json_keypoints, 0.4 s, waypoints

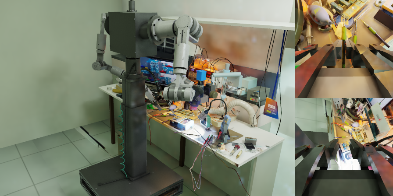R 298 -123 228, 39 59 -71, 92 -15 37, 29. L 411 155 59, 47 -33 -82, -57 -82 -1, 8. Base. Camera -893 -1449 907, 55 76 -34, 81 -59 0
{"right": {"points": [251.2, -193.8, 313.7, 275.3, -119.8, 219.2, 319.9, -127.2, 237.3]}, "left": {"points": [354.4, 194.2, 157.6, 403.2, 143.7, 59.3, 419.3, 166.5, 59.5]}, "base": [0.0, 0.0, 0.000]}

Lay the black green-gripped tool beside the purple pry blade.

{"right": {"points": [251.1, -193.9, 313.6, 274.4, -119.7, 218.8, 320.4, -127.3, 237.5]}, "left": {"points": [342.0, 174.9, 163.2, 395.7, 129.9, 65.2, 406.7, 148.0, 65.2]}, "base": [0.1, 0.0, 0.000]}
